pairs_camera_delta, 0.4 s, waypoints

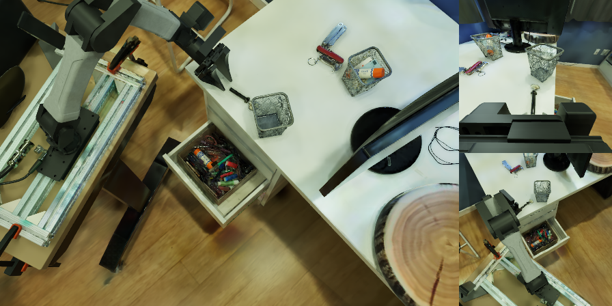R -13 -202 1105, 74 63 24, -57 77 -27, 34. Camera 1031, 0 -29 -96

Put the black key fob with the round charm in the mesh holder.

position x=+17 y=+9 z=+11 rotation rx=+1.3 ry=-0.3 rz=+0.3 grip=-1
